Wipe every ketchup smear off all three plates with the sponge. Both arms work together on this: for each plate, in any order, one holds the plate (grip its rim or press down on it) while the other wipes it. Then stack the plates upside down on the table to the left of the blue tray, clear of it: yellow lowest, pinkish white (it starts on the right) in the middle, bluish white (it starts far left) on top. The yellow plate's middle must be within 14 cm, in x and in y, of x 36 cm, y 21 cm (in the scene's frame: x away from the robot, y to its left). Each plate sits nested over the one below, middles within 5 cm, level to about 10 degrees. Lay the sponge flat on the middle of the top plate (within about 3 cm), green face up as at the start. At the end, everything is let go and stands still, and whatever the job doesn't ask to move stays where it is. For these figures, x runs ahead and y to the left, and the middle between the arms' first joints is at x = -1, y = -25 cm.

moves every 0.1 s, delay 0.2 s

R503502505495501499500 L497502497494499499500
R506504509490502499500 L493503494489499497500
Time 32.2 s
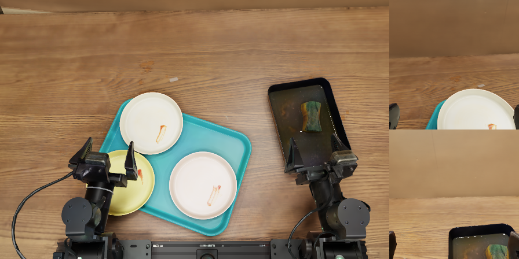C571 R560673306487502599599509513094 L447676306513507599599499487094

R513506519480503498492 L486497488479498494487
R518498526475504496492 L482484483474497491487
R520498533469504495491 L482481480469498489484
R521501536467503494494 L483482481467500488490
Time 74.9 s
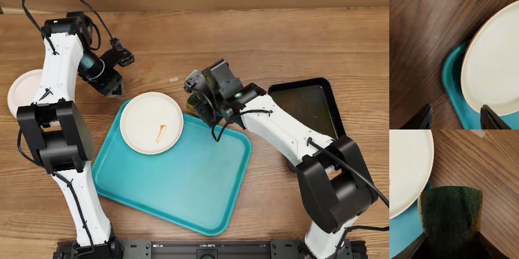C571 R500704337464588531565501576038 L442703350530595492572472436041

L503502497
hold
hold
hold
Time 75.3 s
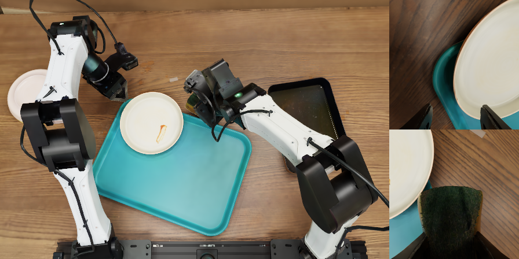C571 R500704337464588531565501576038 L444705348531594488571469437041

L501506499
L503514498501500499500
L505524496501501498494
L507527495501501498494
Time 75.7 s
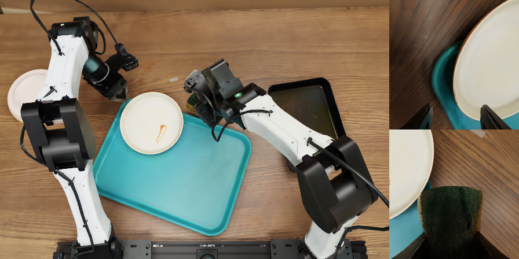C571 R500704337464588531565501576038 L445707348531594487571468437041

R486500496501500499490 L507520496501501499492
R472499492503500499490 L506513497501500499495
R447499486505500498490 L504507500501500500484
R426495481507500498490 L502504501501500500486
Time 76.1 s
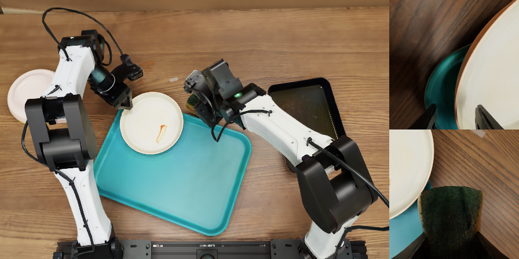C571 R499704337464588531565500576038 L447717346532594487570467437031

R417493482509501498490 L501503502502500500488
R420491484510503499490 L501505501501500500493
R444502494509505499490 L501504500501500500487
R465512501507506499490 L501501501501500500490
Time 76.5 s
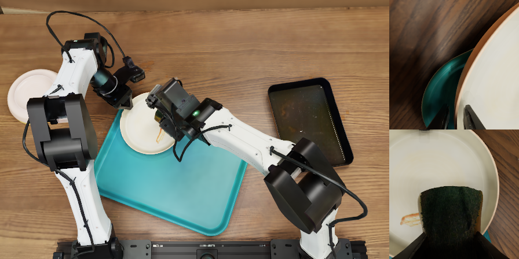C571 R475706329465587534561494579038 L447719346533594487570467437012

R484523508505505499490
R493527512503504500490
R496525509502503500490
R498527503
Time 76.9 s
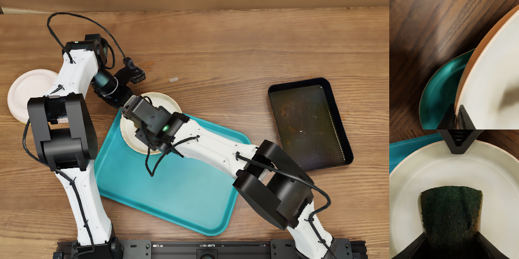C571 R463712327467586539563488577038 L448719345533594487570467437003

R501523499
R503520496
R500514487
R499512479
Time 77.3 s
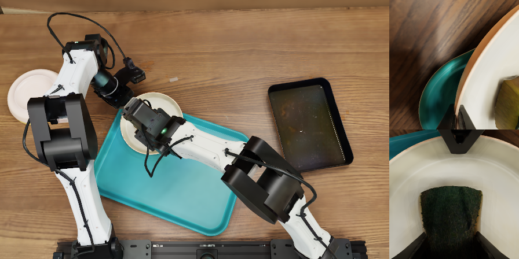C571 R462719329467585541564488576037 L448719345533593487570467437003

R508511482
R517509484
R528507494497499498490
R535506506496498497490
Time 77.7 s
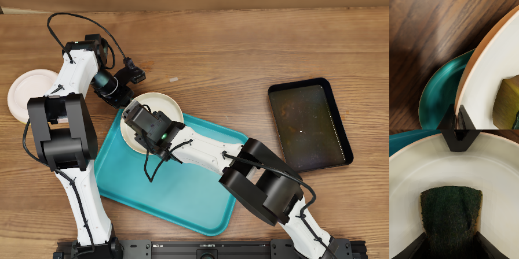C571 R462720328467583545566486574037 L448719345533593487570466437003

R526506515496498497490
R518505523497499496490
R500507512499500495490
R482509501500500496490
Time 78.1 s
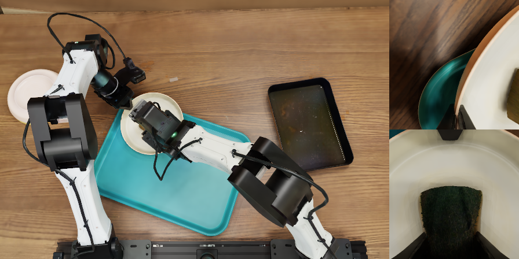C571 R466719329465584542564489576037 L448720345533593487570466437003

R479512482
R483513469
R497512472
R512513480497500498490
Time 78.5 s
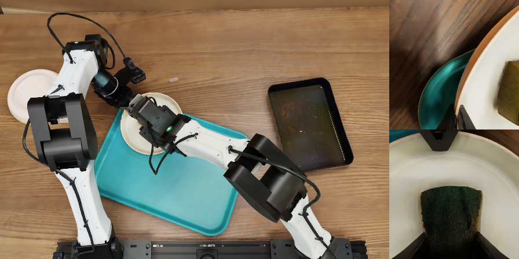C571 R464719331467584544565486575037 L448720345533593488571466438003

R528508498497500497490
R536506508496500497490
R529495509496500497490
R523484508497500496490
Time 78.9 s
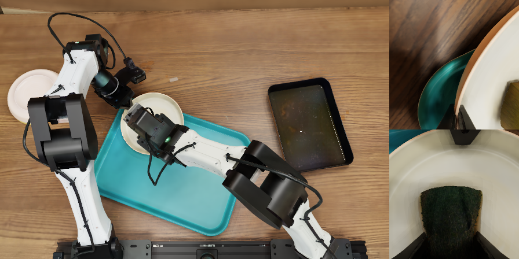C571 R463719326466583544565487575037 L448719345533594488570467437003

R516461503499500497490
R509438501
R517431490501501504490
R528429481502502508490
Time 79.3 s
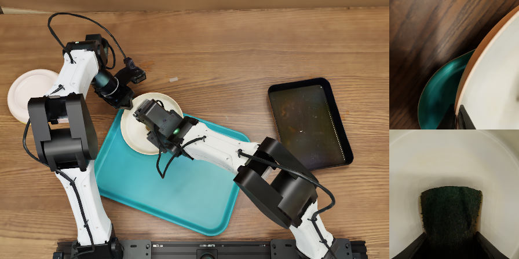C571 R471717326472588538564488576037 L448719345533594488570467437003

R546442464499503508490
R560462451495504506490
R561477447493504506490
R558482448493505506490
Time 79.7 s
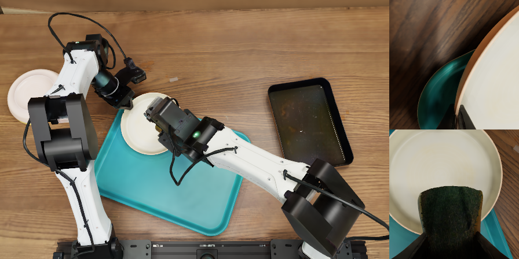C571 R483699318470587539566489575037 L448719345533594488570467437003

R536496466494504506490
R517511483496503505490
R502521496496501503490
R498522499497501502490
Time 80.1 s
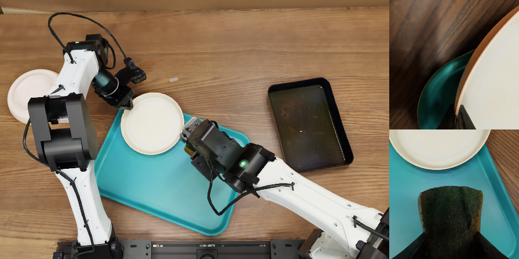C571 R500695303468588536569496572037 L448719345533594488570467437003

R496515501
R498511499
R500506499
R500504499
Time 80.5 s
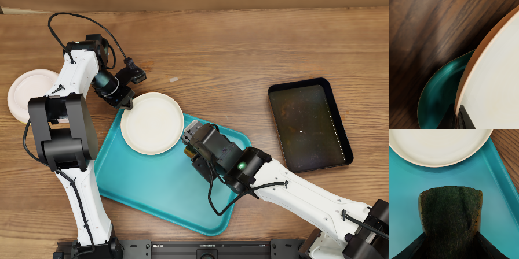C571 R499701304467587535570498571037 L448719345533594488570467437003

R500503498
R501503498
R500502498
R500502498
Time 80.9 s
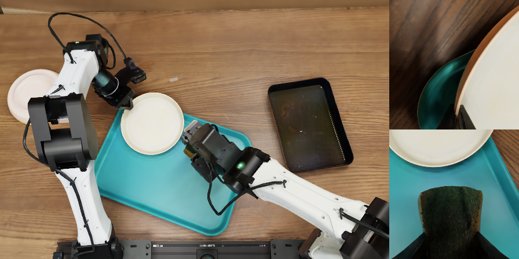C571 R499702304467588535570498571037 L448719345533594488570467437003

R500502498
hold
hold
hold
hold
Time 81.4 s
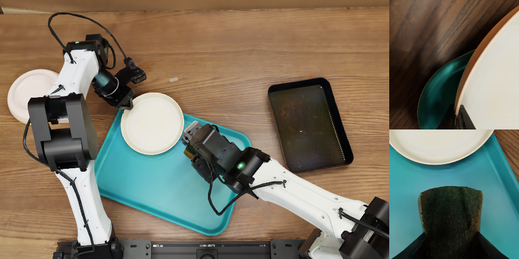C571 R499702303466588534570499571037 L448719345533594488570467437003

L498490500
L496479498499500501498
L487456504503501505498
L479435513509501508498
L465420525521500515498
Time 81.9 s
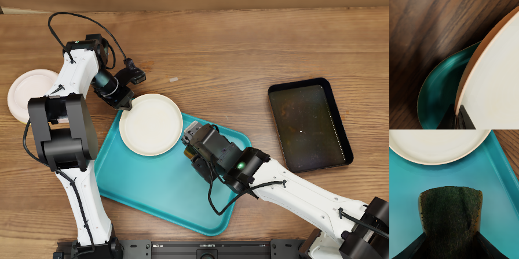C571 R499702303466588534570499571037 L447718344531594485570467436003

L452414530529500521498
L443416527533499527498
L438422526535500531498
L438431516533499533498
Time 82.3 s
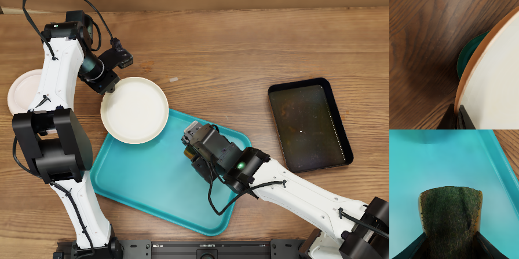C571 R499702303466588534570499571037 L437697353514599507571495429003

L439443504529499533498
L442456497526498532498
L445464494524498532498
R490500501500502499490 L451474490522498530498
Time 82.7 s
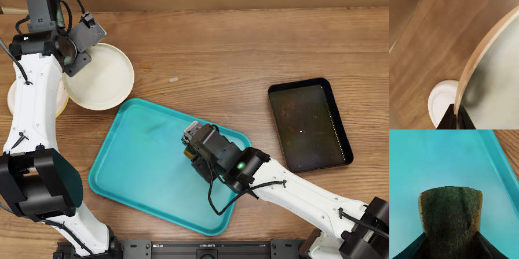C571 R499702303466588534570499571037 L418672364482582554561552441003

R480501502500504499490 L456481488520499528498
R455499505500508500490 L460490487517499525498
R433492507502512502490 L462496489516499523498
R419491508504516503490 L464503491514500521498
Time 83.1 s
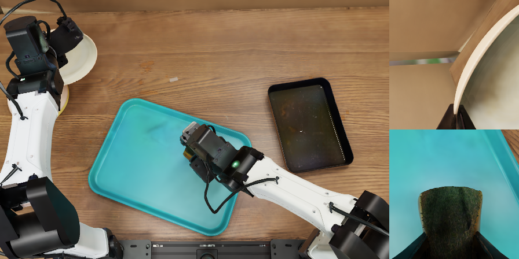C571 R497706303469590532572500569037 L402660366459547578538587468003

R417492509504520502490 L466509493513501520498
R420495510504521502490 L462519500511502518498
R423495511505522503490 L459535508508504516498
R441502509505518504490 L454552515504504512498
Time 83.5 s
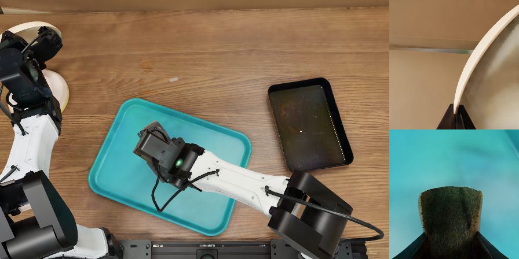C571 R471707304475591534579499561037 L388652364447507584511599498003

R457508507506515504490 L453556519502505510498
R480516503505510502490 L467554516500505505498
R491521502504506501490 L479543512501506503498
R496516500504503501490 L495532506501506501498
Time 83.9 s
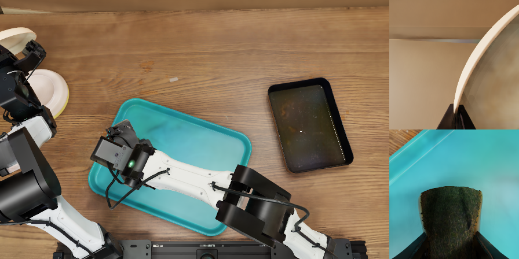C571 R453713307480590539588500547037 L372665366445490583494599508003

R501514497503501499490 L502532502501505499498
R503511496503500497490 L503530500499504497498
R502507497503500497490 L503533499497504495498
R500507497503500498490 L502531500496503494498
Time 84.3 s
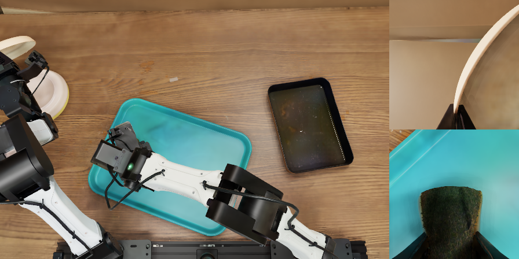C571 R452718307478589541590502544037 L369673366448484584489599512003

R499509497503500498490 L501526501496503495498
R500508496502500498490 L501521501497503495498
R501506496502500497490 L501520501497503495498
R500503496503499498490 L501519501498503495498
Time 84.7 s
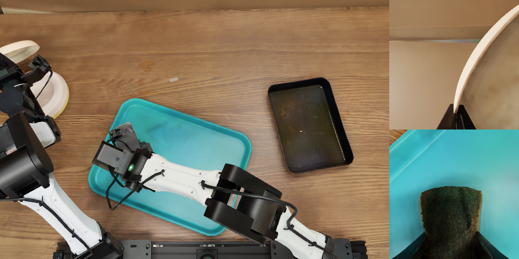C571 R452719308479588541590502543037 L369676365448486584489599510003

R499502497503499498490 L500519501498503495498
R500502497503499498490 L501519502498503495498
R500501497503499498490 L500516501498503496498
R500501497 L500510500499502497498
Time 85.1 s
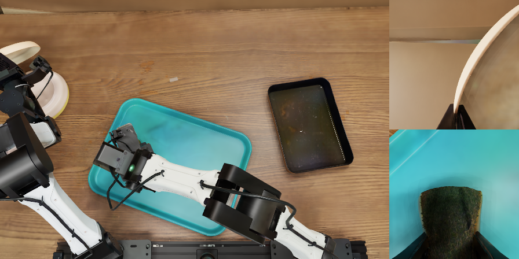C571 R452720307479589541590501543037 L370678366448487585490599509003

R500501498 L499504500
L500502500
L500502501
L499502500
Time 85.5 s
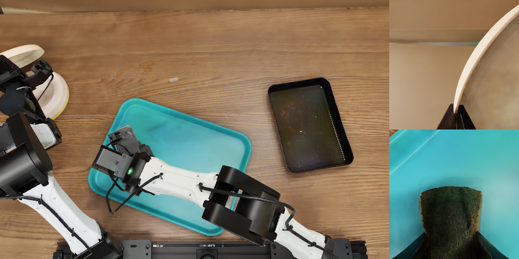C571 R452720307480588543590499544037 L370680366450489586493599509003

hold
hold
R500503499 L501503497
R499505499 L502507495
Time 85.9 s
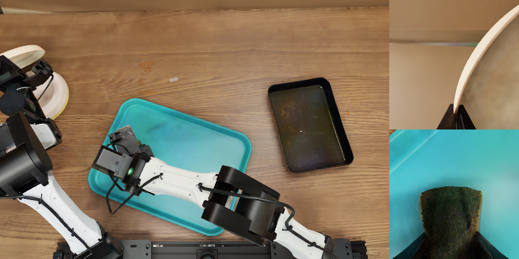C571 R452720307480588544590499544037 L370681366450489586493599508003

R500504499499500500524 L505511490
R500503499499500499524 L507511487
R500502499499500499530 L507507489
R500501499499500500515 L505503492
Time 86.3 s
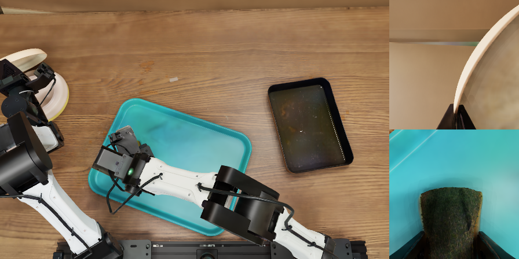C571 R452721307480588544590499544051 L371684363450490586494599508003

R499488499499500500507 L503502495500499500522
R500477499 L503501496500500500522
R501454500 L505499493499500499515
R501431501501501505500 L506497490498500498500
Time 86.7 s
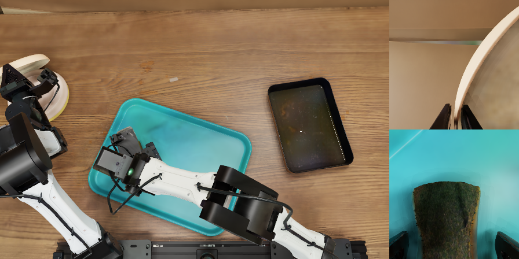C571 R454723306483589542590496544073 L372685361450490586494599508017

R517421504503502508500 L510496484496500497505
R529418507504503512500 L512491481495500496500
R557436506503504509500 L513489480495500497506
R576458508501506505500 L513492480496500497505
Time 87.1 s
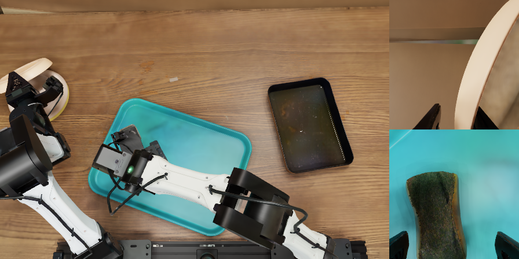C571 R460711304486590542590494544073 L375692357450501586500600499028

R585471508500506503500 L512500481495500496507
R583473506500505504500 L511505483494500496505
R580471504500504505500 L509506485494500496507
R579471503500503505500 L508506487494500497505
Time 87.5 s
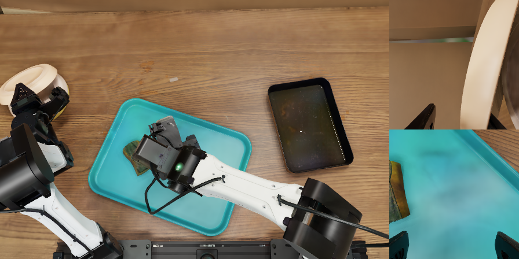C571 R485699305487589544593495537073 L379697350450514586507599488036

R579474502500503504500 L507508489494500497505
R581477500499502503500 L506510490494500496500
R577479499499501503500 L504507493495500497500
R572481498499500503500 L502502495497500499500
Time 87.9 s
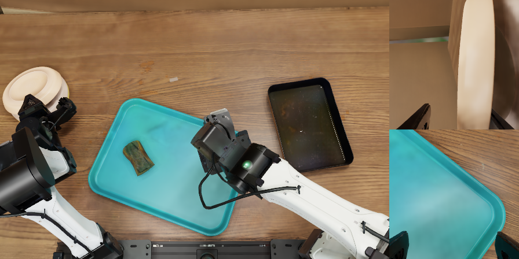C571 R514691306489588546596496529073 L382706345452528583514596475044

R553485497500498503500 L502495496498500499500
R536489496500496503500 L503493495497500499500
R515494495499494503500 L508489488493499496500
R504497494499495503500 L512488482489499493500
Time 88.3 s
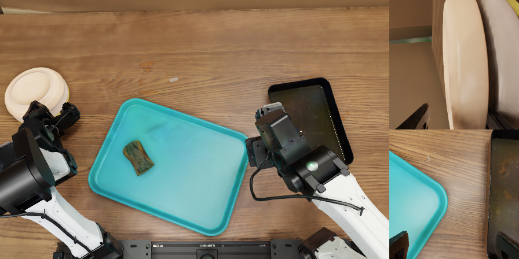C571 R539686307493588548597496522073 L384712342453537580519593468044

R498498495499496503500 L524476476491494487500
R499497495499498504500 L532463476495489484500
R499497496500499504500 L545449477504479479507
R500496496500499504500 L555445479510471475507
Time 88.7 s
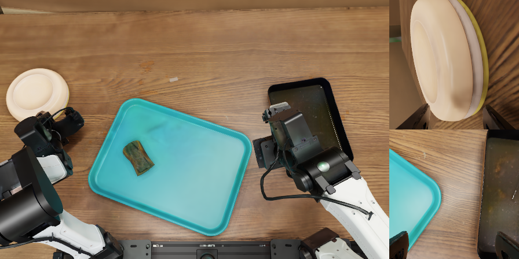C571 R541685307491588546597496526073 L390713333459559569534580451044

R500497497 L558451478513464472508
R500498499 L555454480516459470505
R499500499 L551455486519456471507
L551456489521454471505
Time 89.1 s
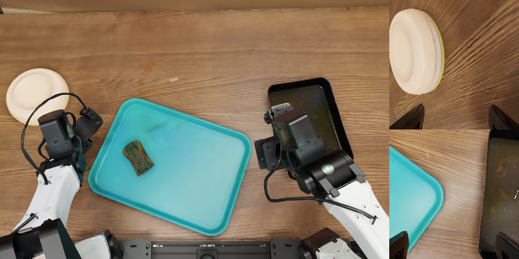C571 R541684306488588547596499527073 L412704321465576555565562456054

L551463487520454470506
L552468486520454470500
L552474484520455469506
L553480482520456469505
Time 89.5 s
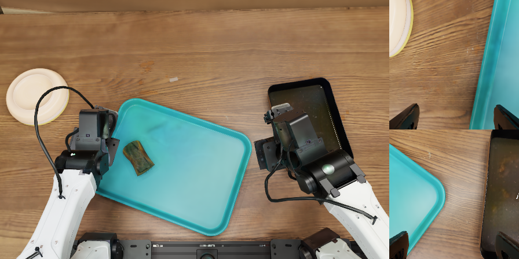C571 R541685306487588546596500527073 L431698312468585543591540488063

L546491488518461472505
L539501496517467476500
L525506503512476484500
L514512504507485491500
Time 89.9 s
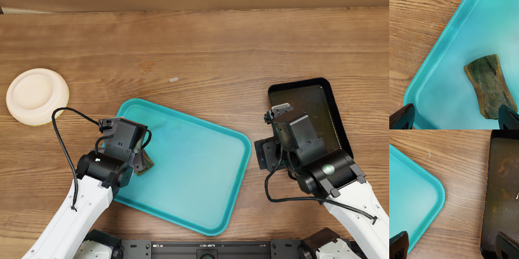C571 R541685306487588546596500527073 L448697304477588541596513526069

L505511502503492496500
L503507501502497499500
L502502500
L502501500
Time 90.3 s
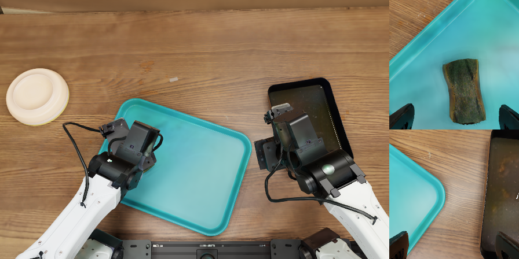C571 R541685306487588546596500527073 L452700305479588543591500542070

hold
hold
hold
hold
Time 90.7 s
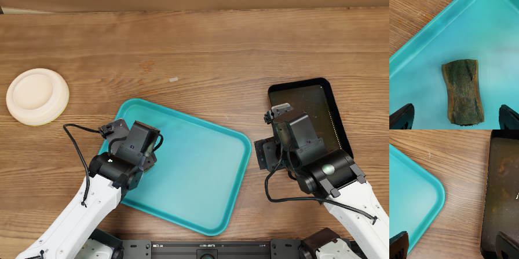C571 R541685306487588546596500527073 L452700305479588544590499544070

hold
hold
L498498501
L498498501
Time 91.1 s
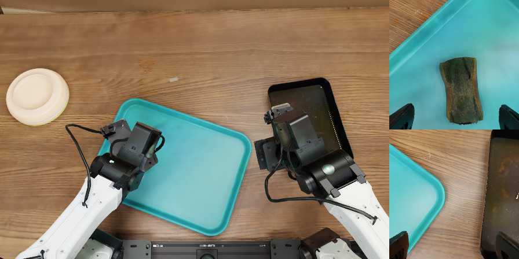C571 R541685306487588546596500527073 L453701305480588544590499543070

hold
hold
hold
hold
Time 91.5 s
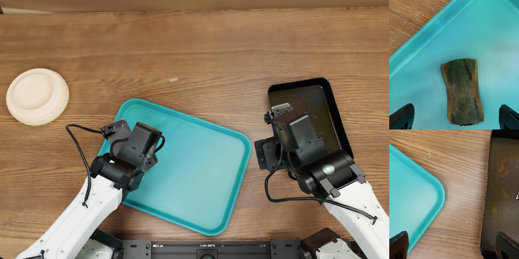C571 R541685306487588546596500527073 L453701305479587544590500543070

hold
L501510502500496500500
L502521503500492500500
L502539503499488500500
L500551502498484500500
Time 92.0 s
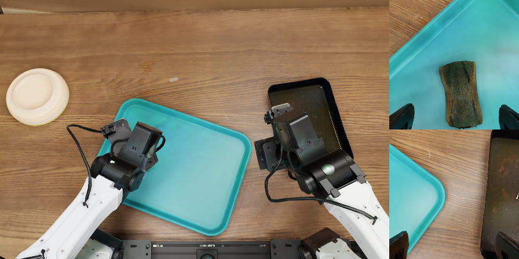C571 R541685306487588546596500527073 L453701306479586546590499543070

L497549500497487500494
L495543498497491500494
L496528497499494500495
L496520496498496501500
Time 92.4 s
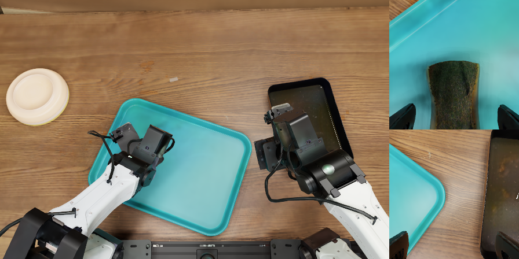C571 R541685306487588546596500527073 L454716308474587543585499553066

L496511497498497501487
L497507498498497501487
L497504498499498500494
L497504498
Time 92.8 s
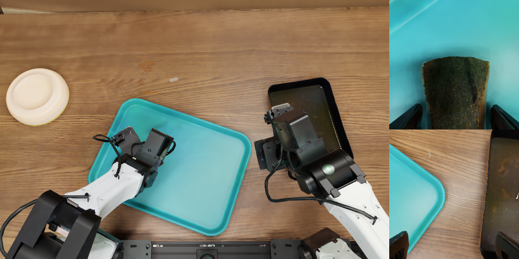C571 R541685306487588546596500527073 L454722308473587542584500554054

L498504498
L498503498
L498503498499498500472
L498502498499498500472
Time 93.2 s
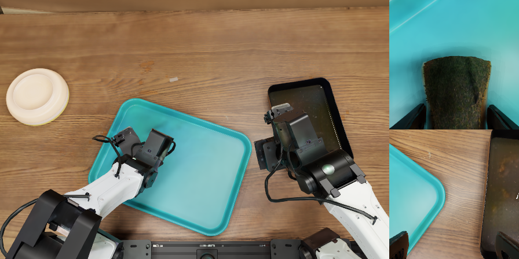C571 R541685306487588546596500527073 L454722308473587542584500555051

L499502498499499500483
L499501499499500501483
L500501499499500501483
hold
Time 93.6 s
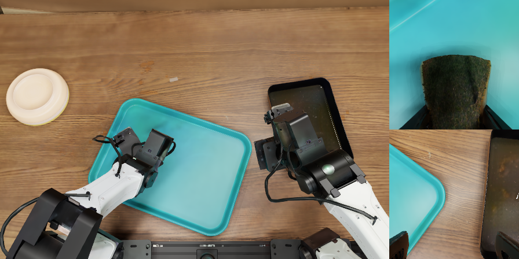C571 R541685306487588546596500527073 L454722308473587542583500556041

hold
L498489501
L496479503
L491459510
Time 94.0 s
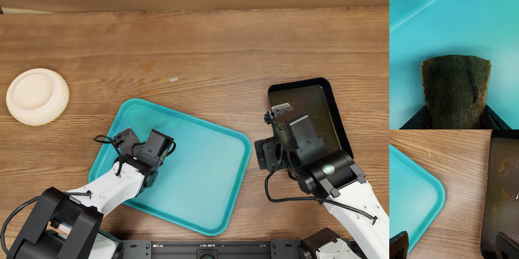C571 R541685306487588546596500527073 L453723307472587541583501556041

L486441522505501497490
L472439540508502495490
L459446549508505496490
L442462550504508498490
